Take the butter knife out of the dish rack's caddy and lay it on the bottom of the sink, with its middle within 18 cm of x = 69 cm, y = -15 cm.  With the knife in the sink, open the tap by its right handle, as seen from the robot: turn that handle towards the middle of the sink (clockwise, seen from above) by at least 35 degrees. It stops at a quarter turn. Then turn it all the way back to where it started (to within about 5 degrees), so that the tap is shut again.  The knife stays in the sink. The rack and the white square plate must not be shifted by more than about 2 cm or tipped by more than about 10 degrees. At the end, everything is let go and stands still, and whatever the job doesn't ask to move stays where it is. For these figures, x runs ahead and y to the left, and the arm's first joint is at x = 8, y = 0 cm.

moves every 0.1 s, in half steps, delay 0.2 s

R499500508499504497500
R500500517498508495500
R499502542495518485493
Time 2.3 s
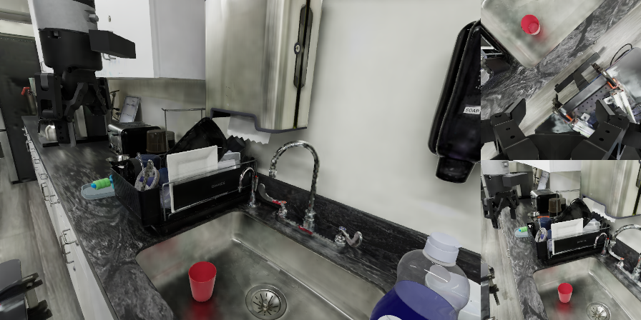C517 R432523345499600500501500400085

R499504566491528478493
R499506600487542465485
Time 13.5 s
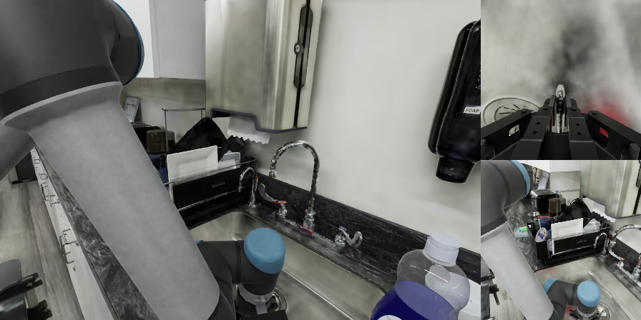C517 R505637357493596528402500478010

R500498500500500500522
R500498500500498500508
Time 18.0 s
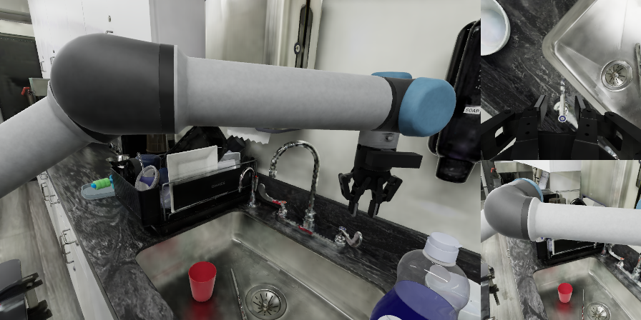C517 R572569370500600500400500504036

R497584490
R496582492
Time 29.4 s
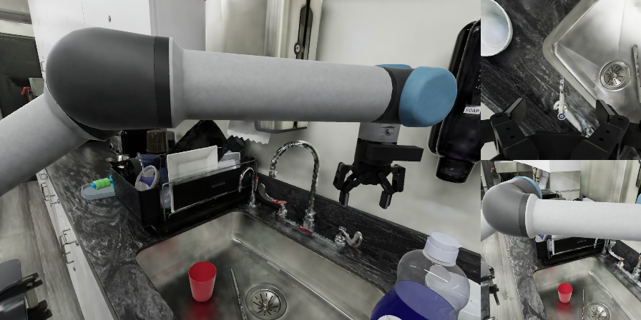C517 R571564370500600500400500504085

done
